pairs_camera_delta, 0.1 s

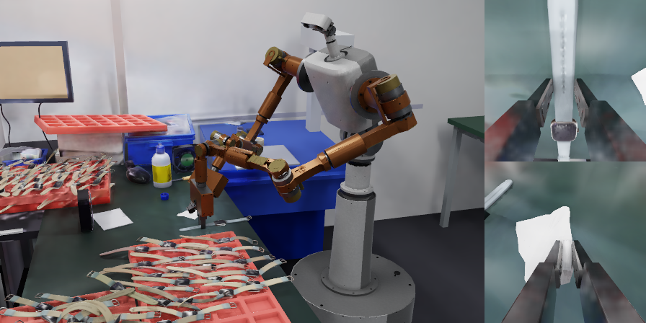R -190 167 1984, -51 84 -18, -67 -26 70, 8. L -146 227 1852, -1 94 34, -34 -32 88, 20. Camera 860, 0 -94 -34

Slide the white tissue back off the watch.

R: position x=-4 y=-1 z=+2 rotation rx=-1.1 ry=-0.3 rz=+0.1 grip=-3 | L: position x=+0 y=+0 z=+0 grip=-3
